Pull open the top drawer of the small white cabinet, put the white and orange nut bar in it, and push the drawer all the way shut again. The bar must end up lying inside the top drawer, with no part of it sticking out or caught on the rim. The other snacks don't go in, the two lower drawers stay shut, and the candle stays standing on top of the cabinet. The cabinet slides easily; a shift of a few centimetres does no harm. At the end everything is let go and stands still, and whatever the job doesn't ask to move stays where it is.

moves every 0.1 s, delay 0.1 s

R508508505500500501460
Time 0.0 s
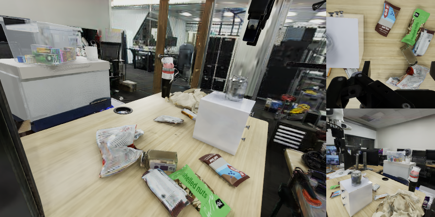C523 R549498346493600499447496415088e652415280

R516516510499500501460
R525525517499501502460
R532530522500501503462
R532528522501500503471
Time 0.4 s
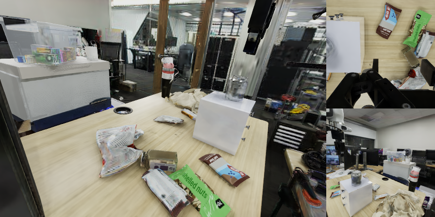C523 R554504349492600497446493416056e653415280

R534529521501500503481
R534529520501499503490
R532527519501499503500
R532528520501499503500
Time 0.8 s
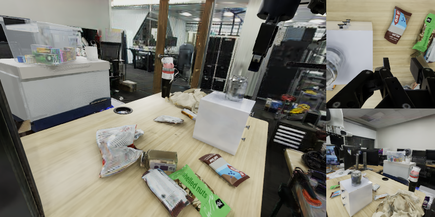C523 R563513354490599496445491417037e655416279

R532529521501499503500
R531528520501499503500
R532529520501500503500
R533530521
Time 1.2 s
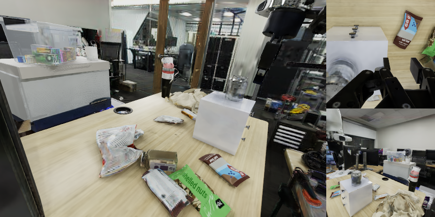C523 R572522360486599495445488418037e656416279

R531528521501499502500
R530528521
R527525520501499501500
R524523518
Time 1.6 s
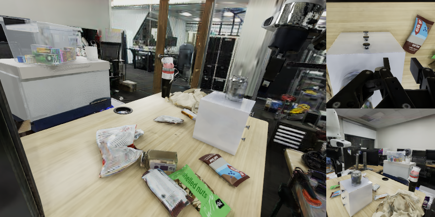C523 R580529364483598495445486418037e655416280

R521520516501499500500
R518517514
R514512511
R512511510
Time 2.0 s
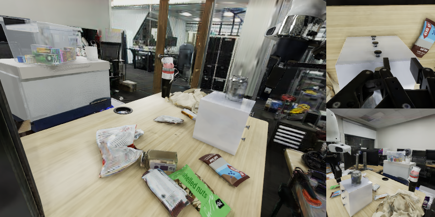C523 R584533367483598495444486418037e654415282

R511510509501499500500
R511511509
R511511509
R511511508
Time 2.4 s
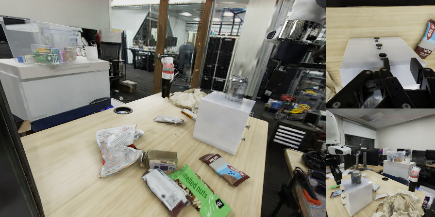C523 R585535368482598495444485418037e653415283

R510511508
R509508507
R508506506
R506504505
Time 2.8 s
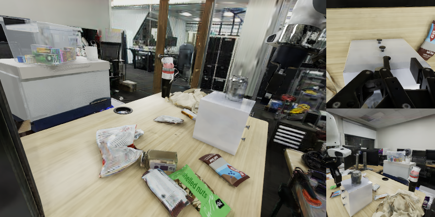C523 R586537369482598494444485418037e652414284

R506503505
R506503505
R505503504
R504502503
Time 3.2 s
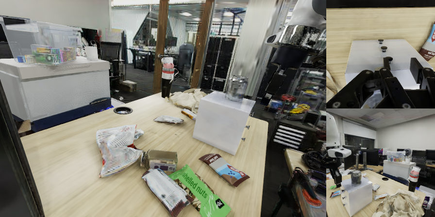C523 R587537369482598495445486418037e652414284

R502501501
hold
hold
hold
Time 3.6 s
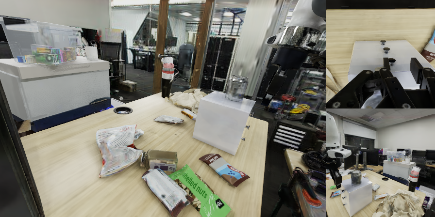C523 R588538370483598495445486417037e651414285

R499509500
R498518501
R497527501
R495532500
R493532500
